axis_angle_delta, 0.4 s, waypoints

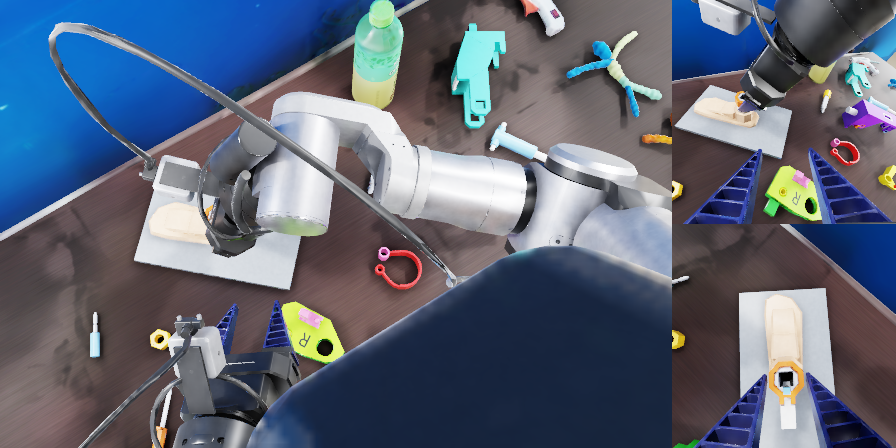R 432 2 74, 33 36 -87, 73 -68 0, 41. L 285 22 158, 71 -53 -45, -48 -84 25, 48. Camera 136 6 878, 25 -15 -96, -52 -85 0

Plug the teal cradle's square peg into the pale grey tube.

right position: -1.0 -3.7 3.1; rotation: -0.01 0.00 -1.00 5.5; gripper: 4.2
left position: 0.1 0.0 0.1; rotation: 0.95 0.13 -0.29 0.4; gripper: 5.0
